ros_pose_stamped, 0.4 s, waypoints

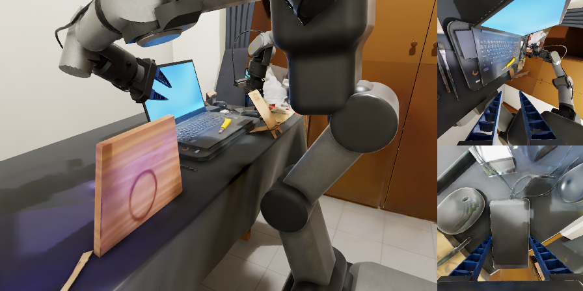R 385 -494 13, 10 14 -99, 83 -56 0, 78. L 378 150 216, -9 -84 -53, 8 -54 84, 35. Camera -187 821 402, 46 -80 -38, -87 -50 0
right_pose: {position: {x: 0.3849, y: -0.4937, z: 0.0126}, orientation: {x: -0.879, y: -0.469, z: -0.075, w: 0.039}}
right_gripper: {position: 0.0784}
left_pose: {position: {x: 0.3785, y: 0.1499, z: 0.2158}, orientation: {x: 0.874, y: 0.013, z: -0.061, w: 0.482}}
left_gripper: {position: 0.0355}

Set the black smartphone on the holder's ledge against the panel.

right_pose: {position: {x: 0.3494, y: -0.5026, z: 0.0995}, orientation: {x: -0.835, y: -0.479, z: -0.255, w: -0.090}}
right_gripper: {position: 0.0650}
left_pose: {position: {x: 0.3783, y: 0.1497, z: 0.2158}, orientation: {x: 0.874, y: 0.013, z: -0.062, w: 0.482}}
left_gripper: {position: 0.0359}
